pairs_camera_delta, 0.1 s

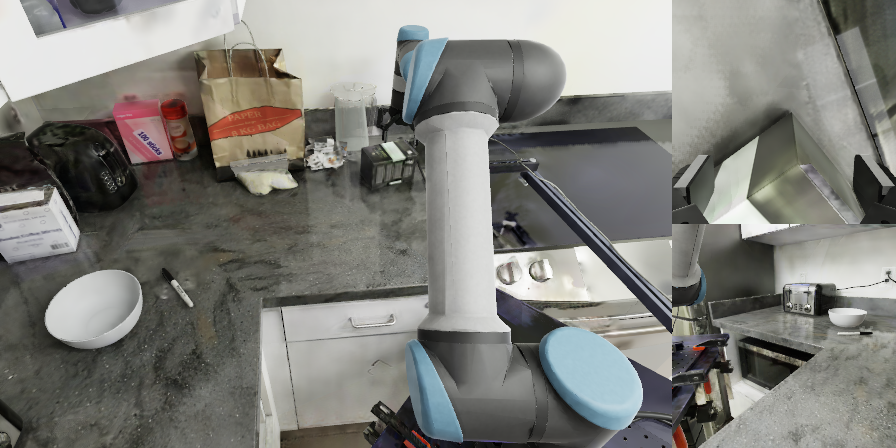R 183 -236 1209, -2 78 62, 95 20 -23, 75. Camera 723, 0 -74 -67

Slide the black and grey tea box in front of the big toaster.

position x=-1 y=+19 z=+17 rotation rx=+0.0 ry=-0.2 rz=+0.0
